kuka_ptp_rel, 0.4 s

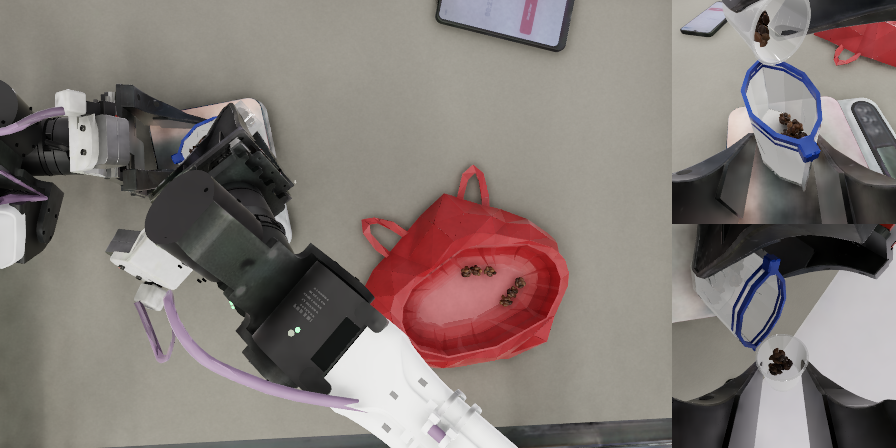R joints 50 113 86 -19 15 -89, 402 48 138, 61 34 -71, 49 53 69, 34. L joints -8 129 57 60 79 12, 396 86 57, 6 -100 -3, -100 -6 0, 49. Camera 302 0 706, 2 -9 -100, 2 -100 9

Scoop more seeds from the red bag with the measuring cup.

R: PTP_REL {A1 3.96, A2 3.02, A3 -0.82, A4 5.02, A5 13.47, A6 -9.59}
R: GRIP(24.3)
L: GRIP(44.5)
